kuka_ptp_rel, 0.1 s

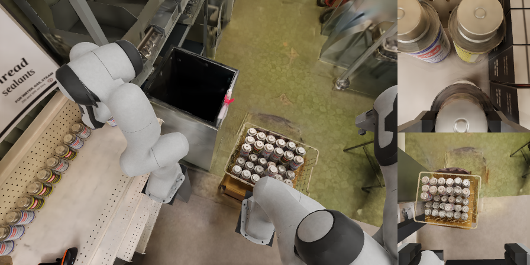R joints -11 -36 -18 -139 -11 104 23, 311 -454 429, 0 0 -100, -1 -100 0, 78. L joints 43 17 22 -147 -17 168 36, 164 686 94, 0 11 -99, 100 -1 0, 43. Camera -137 25 1029, 37 14 -92, 36 -93 0

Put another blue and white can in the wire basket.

R: GRIP(77.9)
L: PTP_REL {A1 -1.24, A2 -1.26, A3 1.50, A4 -0.42, A5 1.33, A6 -0.86, A7 -0.98}
L: GRIP(28.9)
